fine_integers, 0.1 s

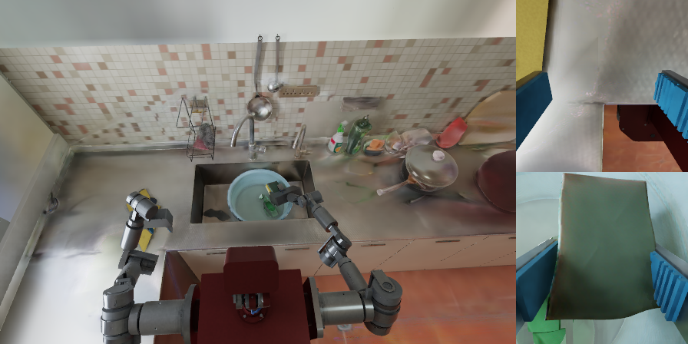R 639 -151 129, 62 28 -74, 39 -92 -2, 56. L 376 388 291, 3 -2 -100, 2 -100 2, 74. Camera -97 -2 1413, 56 -3 -83, -5 -100 1
63885,-15132,12926,-27329,-5446,-10548,5569,37594,38844,29089,31235,386,412,7400

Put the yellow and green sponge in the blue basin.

61302,-11724,9153,-27355,-5793,-10541,4082,37594,38844,29088,31235,386,411,7400
